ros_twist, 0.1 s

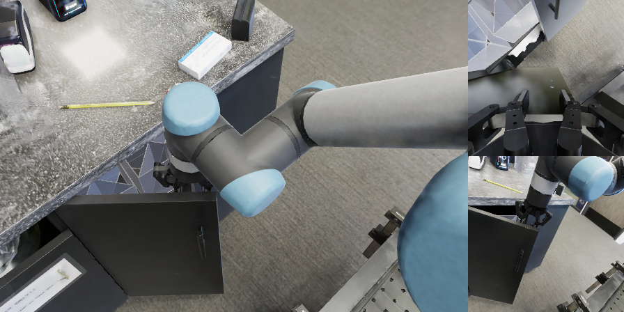R 593 130 -46, 11 0 -99, -67 -74 -7, 40. Camera 263 325 714, 37 -34 -86, -67 -74 0

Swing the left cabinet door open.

twist: {linear: {x: -0.130, y: 0.139, z: -0.001}, angular: {x: 0.02, y: 0.01, z: -0.33}}
gripper: {position: 0.040}
